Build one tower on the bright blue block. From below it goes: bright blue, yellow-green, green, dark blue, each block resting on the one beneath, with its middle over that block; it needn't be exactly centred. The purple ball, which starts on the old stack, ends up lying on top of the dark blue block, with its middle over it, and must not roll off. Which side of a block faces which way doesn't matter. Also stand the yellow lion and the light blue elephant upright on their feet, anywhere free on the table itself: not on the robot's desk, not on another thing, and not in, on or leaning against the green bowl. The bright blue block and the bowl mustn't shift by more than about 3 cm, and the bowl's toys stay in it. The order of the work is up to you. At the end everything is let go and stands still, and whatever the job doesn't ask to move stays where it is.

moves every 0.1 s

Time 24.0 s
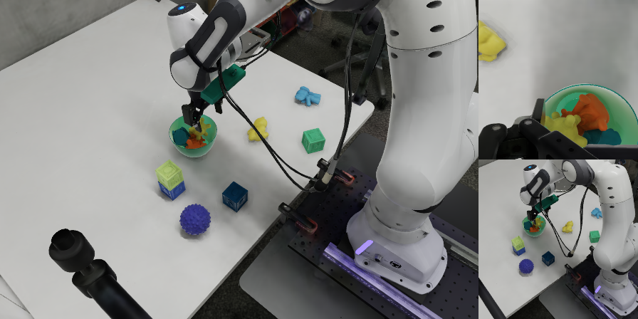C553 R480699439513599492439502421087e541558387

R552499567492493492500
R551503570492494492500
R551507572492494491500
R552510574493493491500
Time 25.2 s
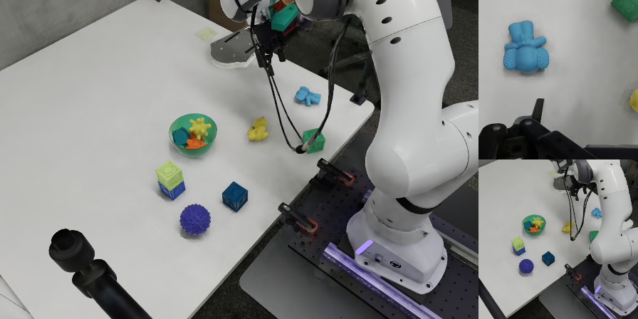C553 R531700496535590475452495412087e549582415

R544530554495496493500
R539535543496496493500
R530538526498497494500
R523539512499498495500
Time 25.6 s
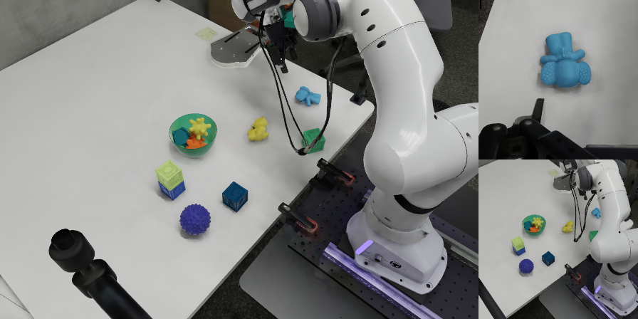C553 R544708508540587472455492411087e552599422

R516533505500499496500
R512526503
R509516506
R508510507
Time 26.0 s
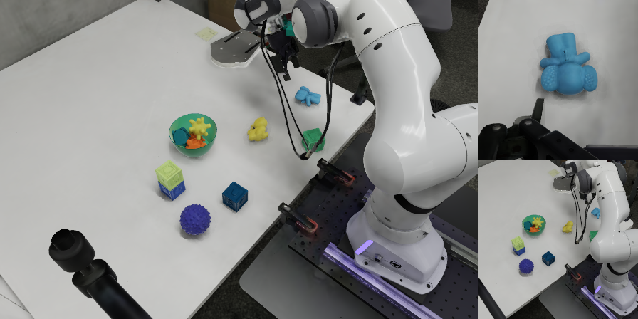C553 R546714507541587471455491411087e552603423

R507507507
R507507507
R507507507
R507507507
R505507506
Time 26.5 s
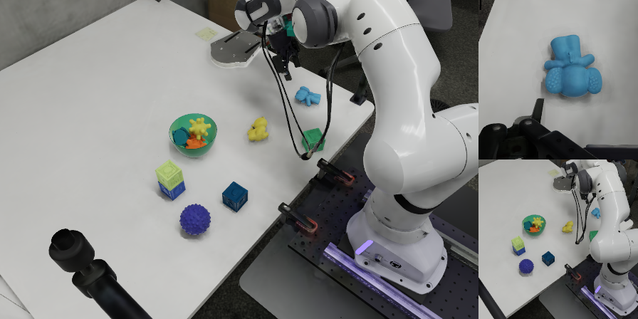C553 R548715507542586472456492411087e552603424

R503507504
R500505503
R498502502
R497500501
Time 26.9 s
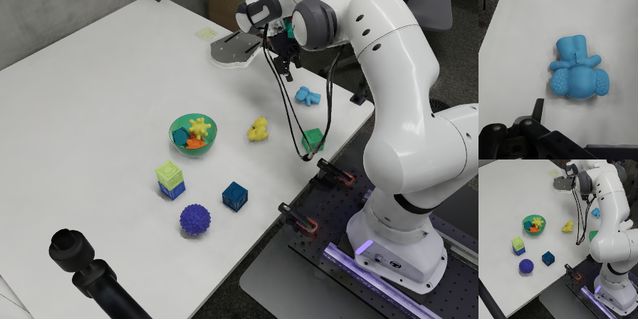C553 R549716509543586473456493410087e552605424

R497499500
R499498499
R500499498
R501499497
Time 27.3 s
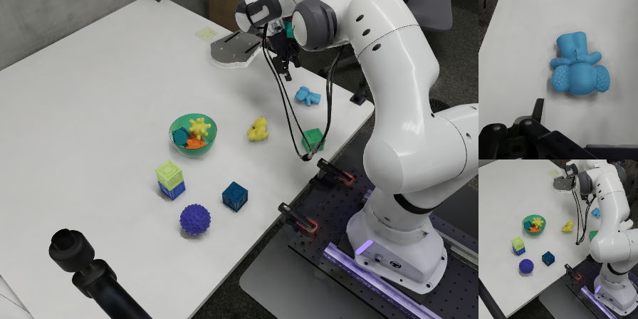C553 R548716509542586473456494411087e552605424

R501499497
R501499497
R500499497
R500499497
R504505496
R508512496
R514524493499501500500
R519535492
R520540492
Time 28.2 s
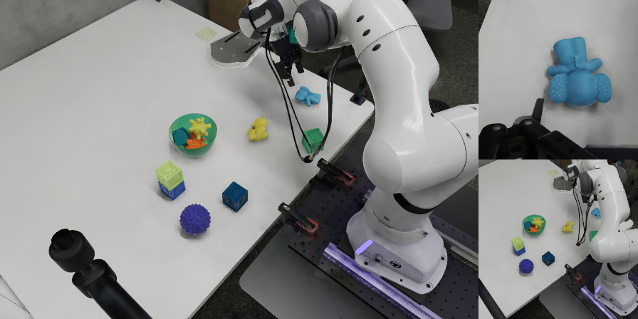C553 R552722506542586471454492411087e553607425

R519540492
R516535493
R513529494
R510521496
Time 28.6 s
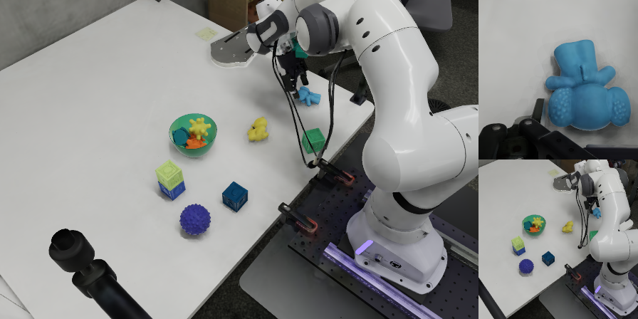C553 R556732504542586470454492412087e555610426

R508516497
R505509499
R503505501
R502502502
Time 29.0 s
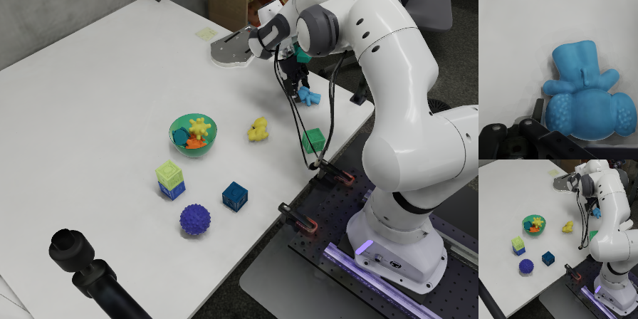C553 R558736502542586470454491412087e555610426

R502501503
R502501503
R502501503
R503501502
R503500501
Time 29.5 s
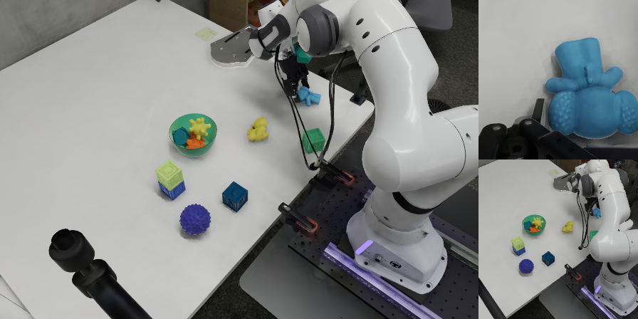C553 R558736503542586471454492411087e556610426

R503499500
R501498500
R500498499
R499497499
R499497499
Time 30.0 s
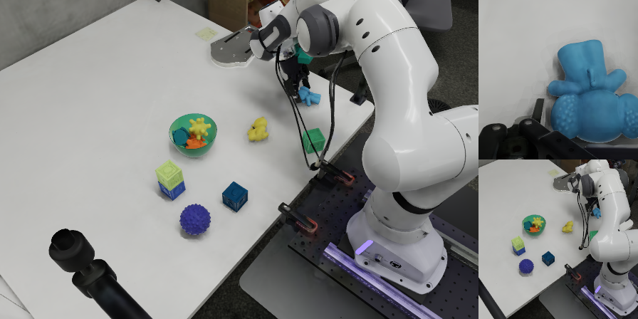C553 R558736503542586472454493411087e556610426

R499497499500500500460
R499498499500500500460
R499499499500500500460
R500500499500500500460
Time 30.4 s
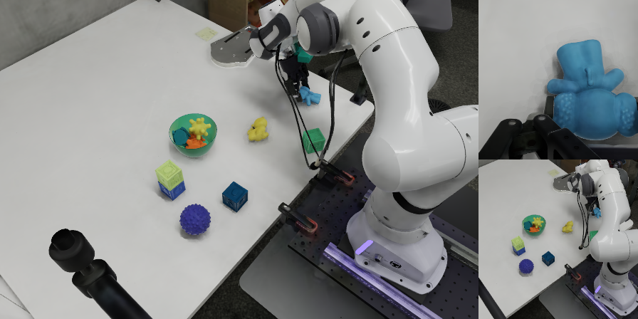C553 R558735503542586472455493411071e555609426

R501502499500500500460
R501502500500501500460
R500501500500501500460
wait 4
R500493500
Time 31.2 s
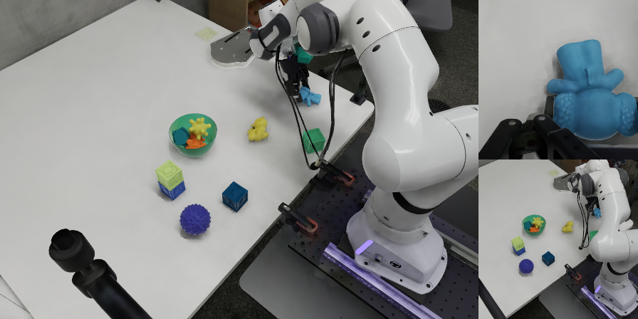C553 R558736503542586472454493411071e555609426

R500486500
R496471500499500503490
R491457499499499505490
R472450497497496519490
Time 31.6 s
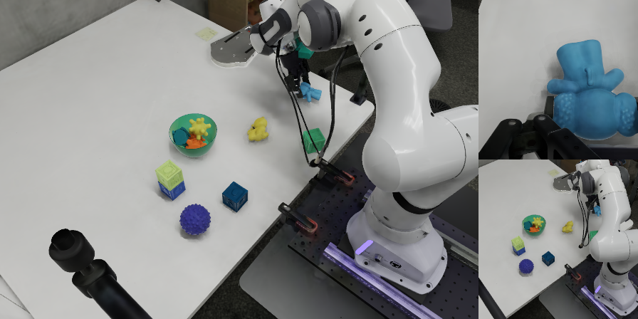C553 R557730505540587473454494411071e556605425

R454448493495493531490
R439454492494490543490
R435460492495489548490
R434469493498488550490
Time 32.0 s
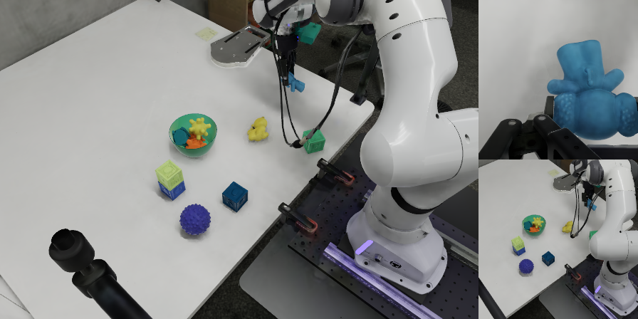C553 R539718504506595471466474409071e564593424

R434475494500487551490
R432481495503487551490
R431484496505488551490
R435488499507489548490
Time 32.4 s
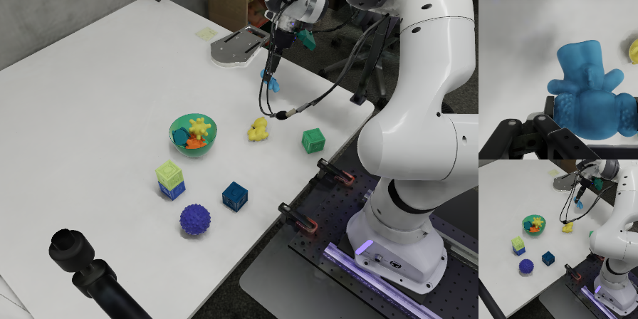C553 R519712502463588470492464407071e576591425

R438493502508491546490
R444501505509493541490
R449506508509495538490
R462514510508497529490
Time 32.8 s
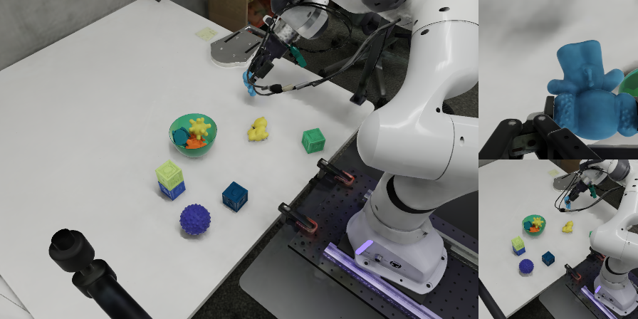C553 R503713499435570470511470405071e585599428

R473519513507498522490
R484517516506499515490
R490512518505500510490
R494504518505501508490
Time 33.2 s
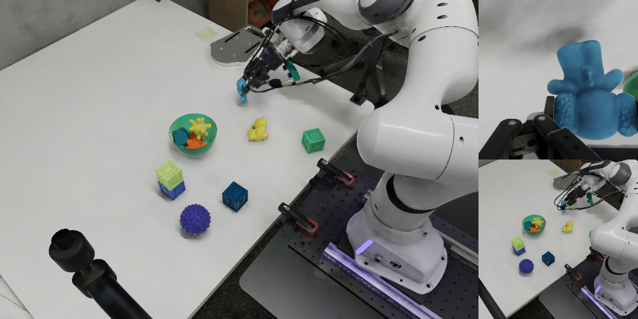C553 R499721498428563471515473405071e586608429

R496497518505501506490
R497493516504500505490
R497492515504500505490
R497493514504500505490
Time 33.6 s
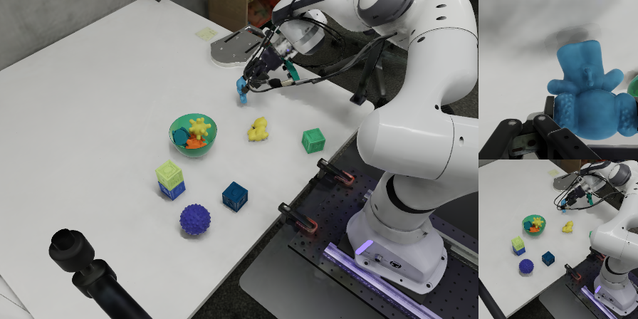C553 R499721500428563472515474405071e586610430

R497494512504500505490
R498495510503500504490
R499497506502500503490
R500498503
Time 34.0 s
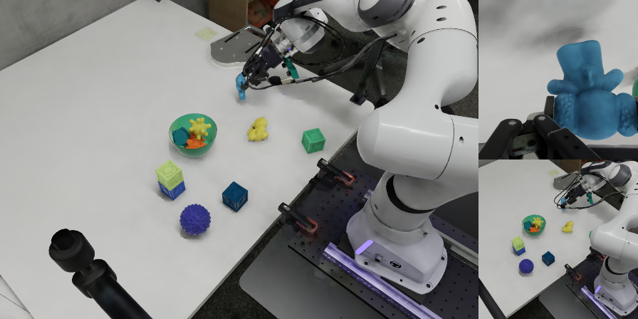C553 R498720503426562474515478404071e586611430

hold
hold
hold
hold
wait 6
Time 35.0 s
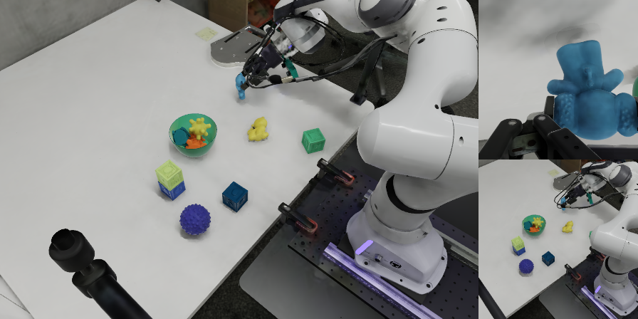C553 R498720503425561474516478404071e587612430

hold
R501506500
R500512500
R500515500500500498490
R500518501
R500516502
R500513504
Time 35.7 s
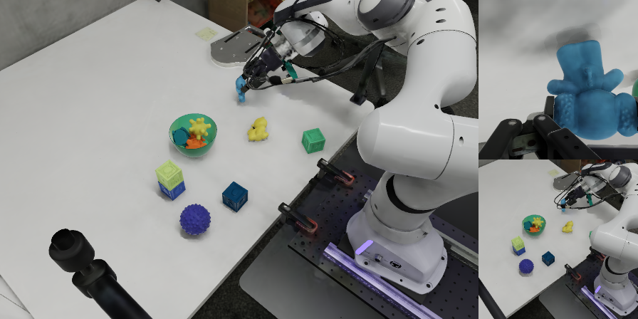C553 R498722502425560473515477404071e587613430

R499510504
R499508504
R499507504
R500507504
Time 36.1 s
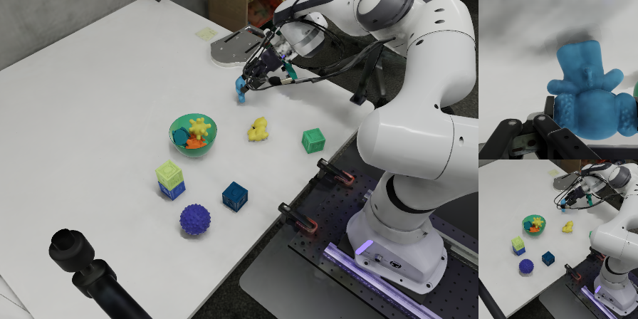C553 R498722502425560473515477404071e586614430

R500507503
R500506502
R500504501
R501502501
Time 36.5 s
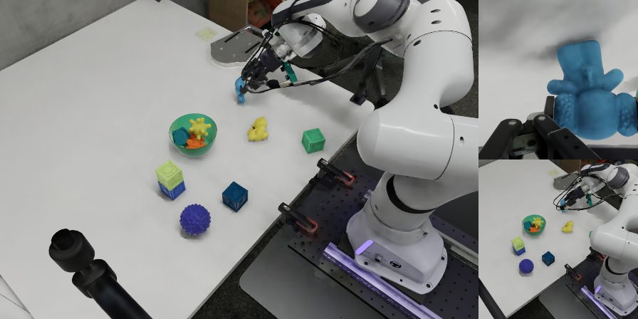C553 R497724502426562473516477404071e585614430

hold
hold
hold
hold
hold
